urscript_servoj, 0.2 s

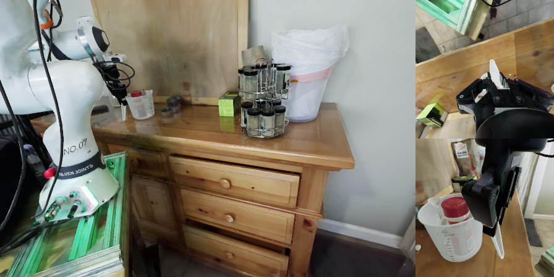R joints 83 -13 -7 -153 -12 143 57, 117 414 106, 13 7 -99, -50 86 0, 28. Camera 217 -590 350, 25 85 -46, 94 -32 -10
servoj([1.4420, -0.2339, -0.1140, -2.6621, -0.2176, 2.4934, 0.9868])
rq_move(172)

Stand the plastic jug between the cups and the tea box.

servoj([1.4449, -0.2334, -0.1175, -2.6554, -0.2080, 2.4827, 0.9703])
rq_move(255)
